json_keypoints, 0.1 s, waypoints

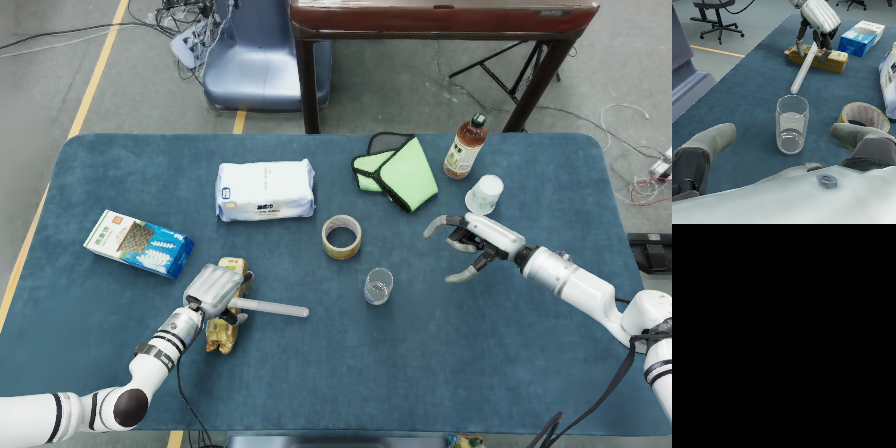R 448 -218 183, -32 86 -40, 94 35 1, 80, tips -6 81 139, -10 149 145, -19 82 91, -37 86 78, -52 84 64. L 394 174 50, -7 -27 -96, 100 -7 -5, 43, tips -32 89 124, -30 124 156, -7 82 92, 3 93 75, 22 93 73. Camera 201 -33 895, 41 1 -91, 0 -100 -1
{"right": {"points": [485.8, -321.5, 230.9, 401.1, -235.4, 183.1, 494.7, -200.8, 183.6], "thumb": [-5.5, 80.8, 139.0], "index": [-10.2, 148.7, 145.0], "middle": [-18.7, 81.8, 90.6], "ring": [-37.4, 85.9, 77.9], "little": [-51.5, 83.6, 63.8]}, "left": {"points": [401.7, 206.1, 165.3, 424.9, 171.6, 48.5, 362.6, 175.7, 51.6], "thumb": [-31.8, 89.0, 124.3], "index": [-29.7, 124.2, 155.9], "middle": [-7.2, 82.3, 92.2], "ring": [2.7, 93.0, 75.1], "little": [21.6, 92.7, 72.9]}}

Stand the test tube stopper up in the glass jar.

{"right": {"points": [486.7, -321.3, 232.8, 398.1, -237.7, 184.1, 497.2, -199.9, 184.2], "thumb": [-5.5, 81.1, 138.8], "index": [-10.2, 148.4, 145.0]}, "left": {"points": [400.3, 206.5, 163.6, 422.5, 172.2, 46.7, 362.2, 176.2, 49.8], "thumb": [-31.8, 88.9, 124.4], "index": [-29.7, 124.3, 155.9]}}
